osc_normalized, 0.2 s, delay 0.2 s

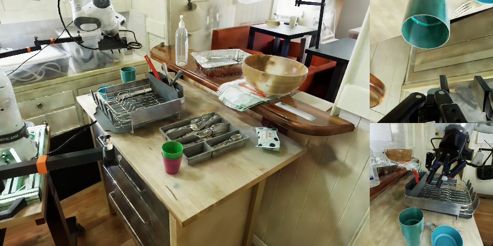R 497 371 263, 17 60 -78, -98 21 -6, 29. Camera 314 -1074 684, 32 79 -52, 93 -37 1

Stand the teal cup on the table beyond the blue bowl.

[0.003, -0.002, -0.003, 0.000, 0.000, 0.000, 0.34]
